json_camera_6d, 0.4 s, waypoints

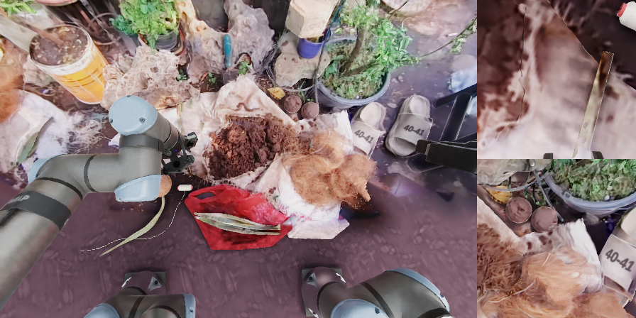R 346 -23 319, -1 -27 96, 100 1 1, 88. L -185 -27 651, 3 18 98, -89 45 -5, 27. Camera 735, 0 -25 -97
{"right": {"position": [0.346, -0.023, 0.319], "rotation": [0.011, -0.963, -0.268, 1.000, 0.008, 0.012], "gripper": 0.088}, "left": {"position": [-0.185, -0.027, 0.651], "rotation": [0.454, 0.874, -0.171, -0.890, 0.452, -0.050], "gripper": 0.027}}

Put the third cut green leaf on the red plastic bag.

{"right": {"position": [0.346, -0.023, 0.319], "rotation": [0.011, -0.963, -0.268, 1.000, 0.008, 0.011], "gripper": 0.088}, "left": {"position": [-0.224, -0.101, 0.713], "rotation": [0.239, 0.956, -0.172, -0.970, 0.245, 0.013], "gripper": 0.027}}
